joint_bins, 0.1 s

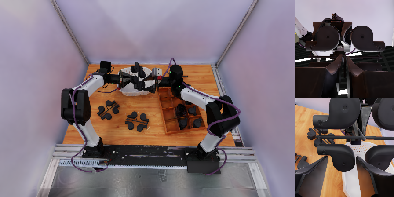R joints 29 101 66 29 -61 -23, 346 43 242, 1 100 -5, 95 0 31, 53. L joints -5 107 77 -23 78 -110, 379 101 256, 4 -99 -16, 96 -1 29, 4. Camera -110 -2 853, 51 3 -86, 2 -100 -2

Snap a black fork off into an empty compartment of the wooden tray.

128 129 128 130 127 129 153 128 129 128 128 128 128 0
